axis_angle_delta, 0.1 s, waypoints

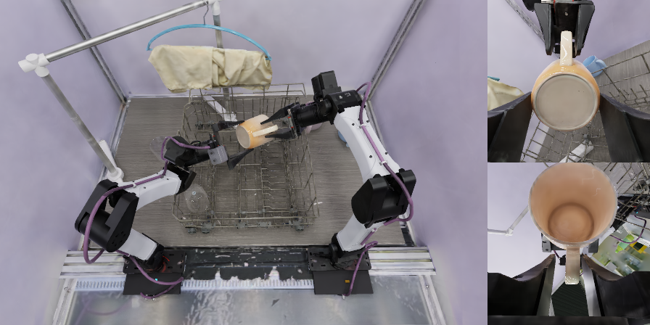R 313 -72 328, 9 87 -49, -69 -30 -66, 37. L 310 -4 294, 20 -96 22, -71 -29 -64, 85. Camera -161 -8 953, 50 1 -87, -1 -100 -2

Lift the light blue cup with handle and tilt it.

right position: -0.3 -3.1 1.1; rotation: -0.80 0.06 -0.60 0.8; gripper: 3.7
left position: 0.1 0.2 0.4; rotation: -0.51 -0.85 0.08 1.5; gripper: 4.4
